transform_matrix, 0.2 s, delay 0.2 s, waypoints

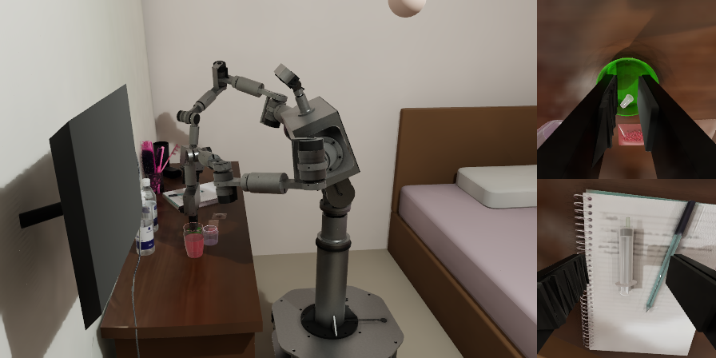R 609 -343 95, 12 8 -99, 53 -85 0, 71. L 588 -34 26, 0 -1 -100, -11 -99 1, 18. Base. Camera 495 1690 848, -11 -93 -34, -99 12 0
right matrix: 0.839 0.530 0.125 0.609 0.524 -0.848 0.080 -0.343 0.148 -0.002 -0.989 0.095; gripper: 0.071
left matrix: 0.994 -0.112 -0.005 0.588 -0.112 -0.994 -0.012 -0.034 -0.004 0.013 -1.000 0.026; gripper: 0.018
base: 0.000 0.000 0.000

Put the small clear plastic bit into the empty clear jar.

right matrix: 0.834 0.536 0.131 0.609 0.530 -0.844 0.081 -0.343 0.154 0.001 -0.988 0.095; gripper: 0.072
left matrix: 0.994 -0.113 -0.005 0.587 -0.113 -0.994 -0.013 -0.034 -0.003 0.013 -1.000 0.022
base: 0.000 0.000 0.001
